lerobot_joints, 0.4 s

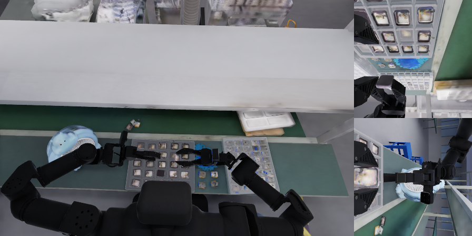R joints 8 -66 24 -124 -43 -7 46, 290 -46 167, 1 98 -21, 100 -1 0, 39. L joints -79 81 -101 -126 145 36 4, 292 67 154, 0 -87 -49, 0 -49 87, 59. Camera 68 -34 1157, 41 0 -91, 3 -100 1
{"right_j1.pos": 8.3, "right_j2.pos": -66.3, "right_j3.pos": 23.6, "right_j4.pos": -123.6, "right_j5.pos": -42.9, "right_j6.pos": -7.0, "right_j7.pos": 46.5, "right_grip.pos": 36, "left_j1.pos": -79.1, "left_j2.pos": 81.3, "left_j3.pos": -101.5, "left_j4.pos": -125.7, "left_j5.pos": 145.3, "left_j6.pos": 36.4, "left_j7.pos": 4.2, "left_grip.pos": 55}

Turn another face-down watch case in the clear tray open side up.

{"right_j1.pos": 19.3, "right_j2.pos": -83.9, "right_j3.pos": 16.0, "right_j4.pos": -137.9, "right_j5.pos": -41.9, "right_j6.pos": 2.2, "right_j7.pos": 33.3, "right_grip.pos": 26, "left_j1.pos": -79.4, "left_j2.pos": 81.9, "left_j3.pos": -103.0, "left_j4.pos": -138.2, "left_j5.pos": 147.4, "left_j6.pos": 26.1, "left_j7.pos": 28.7, "left_grip.pos": 47}
